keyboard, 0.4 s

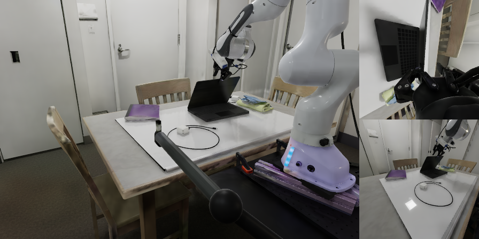R 220 287 1385, -26 85 46, -43 -53 73, 53. Camera 494, 0 37 93, 100 0 0

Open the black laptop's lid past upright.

> a37 r7 w70 z23
